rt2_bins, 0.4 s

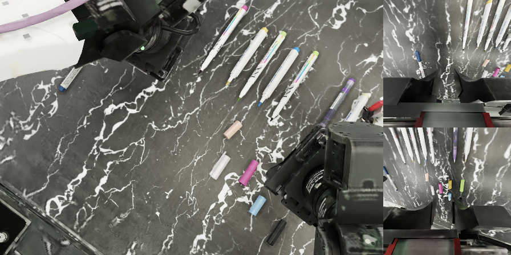R 300 -67 82, 36 30 -88, -1 -94 -33, 38. L 339 183 86, 38 4 -92, 4 -100 -2, 32. Camera 178 -4 760, 15 12 -98, 58 -82 -2

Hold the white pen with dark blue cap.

0 143 138 131 150 128 128 148 110 170 124 128 131 128 164
